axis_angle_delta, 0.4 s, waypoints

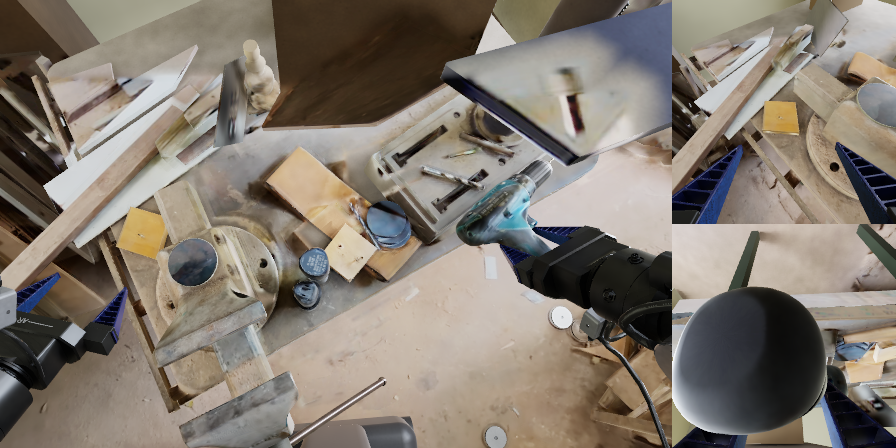R 366 -333 114, 49 22 -85, -40 92 0, 57. L 346 303 134, 79 -25 -56, -28 -96 3, 103. Camera 237 -43 729, 28 -2 -96, -8 -100 0

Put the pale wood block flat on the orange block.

right position: 0.0 0.0 0.0; rotation: -0.18 -0.68 0.71 0.1; gripper: 1.6
left position: 2.5 -4.7 3.4; rotation: 0.01 0.31 -0.95 8.4
